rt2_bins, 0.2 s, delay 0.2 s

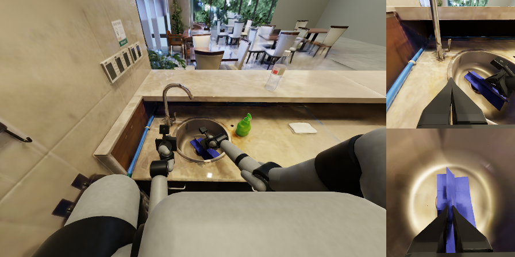R 587 -11 -56, 49 33 -80, 55 -84 -1, 8. L 505 188 118, 94 -4 -34, -4 -100 0, 0. Base. Camera 67 60 629, 70 0 -72, 0 -100 0

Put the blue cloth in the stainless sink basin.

0 128 128 128 128 128 128 255 128 128 128 128 128 128 255 128 128 128
